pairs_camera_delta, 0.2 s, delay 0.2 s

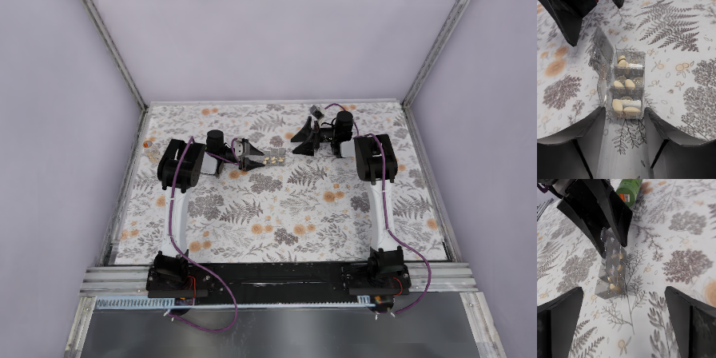R 99 -132 1122, -100 3 0, -2 -58 81, 86. L -25 -77 1131, 99 -1 11, 3 96 -27, 42. Camera 966, -1 -51 -86

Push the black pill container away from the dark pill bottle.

R: position x=+0 y=+0 z=+0 grip=+1 | L: position x=-2 y=-20 z=-17 rotation rx=+21.3 ry=-1.1 rz=-0.7 grip=-22
